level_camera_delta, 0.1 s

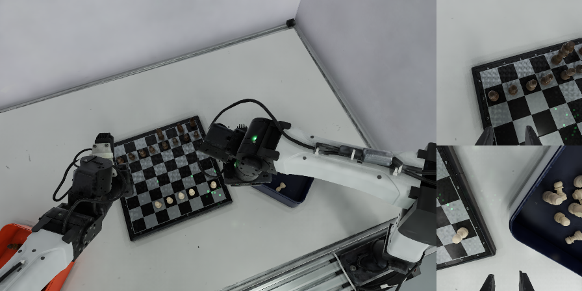R 60 657 195, -2 99 10, 100 1 6, 22. L -250 669 219, -4 72 69, 100 -1 6, 28. Camera 771, 0 92 39, 100 0 0

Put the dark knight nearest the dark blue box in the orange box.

R518504511502522498499 L533497528499499501501
